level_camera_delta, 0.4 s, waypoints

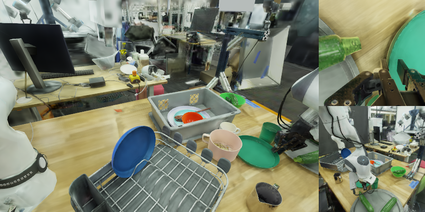R 523 517 467, -38 93 1, -92 -38 8, 22. Camera 546, 1 54 84, 100 -2 0

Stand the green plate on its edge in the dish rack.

R500509505502499500478
